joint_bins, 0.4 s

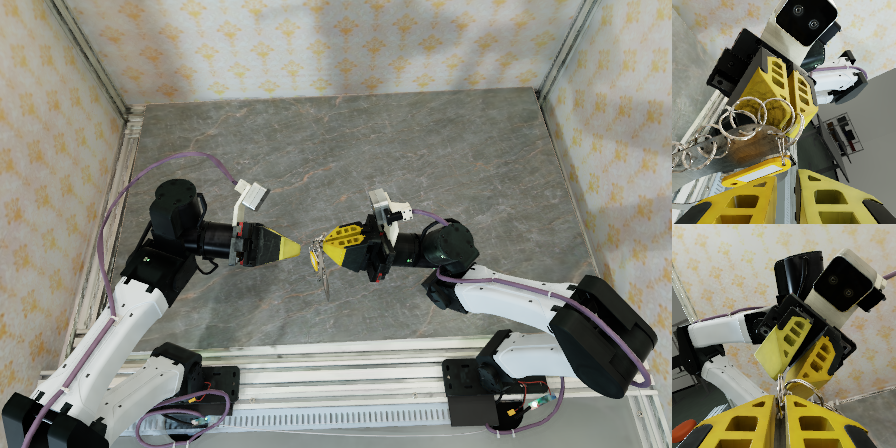R joints 44 72 26 70 -45 41, 152 10 318, -4 96 29, 91 15 -38, 3. L joints -19 53 43 -4 74 -47, 149 68 318, -12 -99 -7, -49 -1 87, 9. Camera -170 -3 975, 48 0 -88, -3 -100 -2

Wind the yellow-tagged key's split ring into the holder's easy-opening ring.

128 128 128 128 128 128 0 128 128 128 128 128 128 23
